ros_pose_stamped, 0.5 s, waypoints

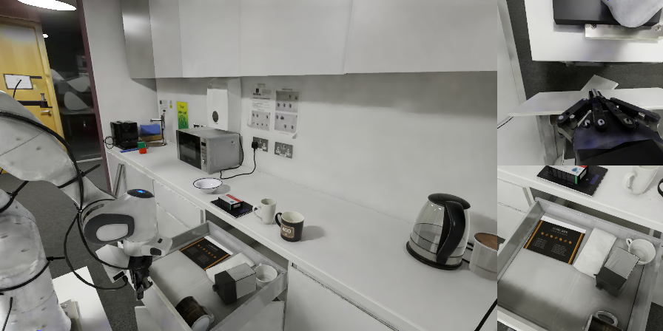R 243 -117 -43, -12 2 -99, -3 100 2, 1. Camera 83 -775 578, 65 70 -30, 74 -67 2
pose: {position: {x: 0.2432, y: -0.1171, z: -0.0428}, orientation: {x: 0.017, y: -0.998, z: -0.010, w: 0.061}}
gripper: {position: 0.0009}

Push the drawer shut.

pose: {position: {x: 0.2565, y: -0.1292, z: -0.0688}, orientation: {x: 0.020, y: -0.997, z: 0.003, w: 0.070}}
